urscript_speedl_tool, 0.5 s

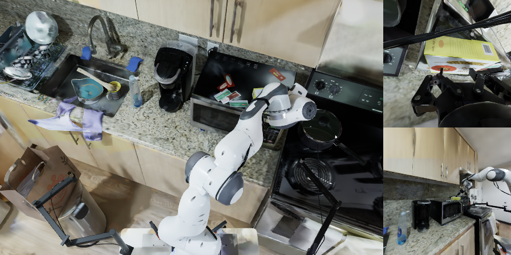R 378 1271 953, -19 69 70, -97 -1 -25, 78. Camera 1617, 0 85 53, 100 0 0

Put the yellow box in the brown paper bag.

speedl(in_tool([0.015, 0.007, -0.019, 0.01, -0.01, 0.00]), a=5)
rq_move(25)
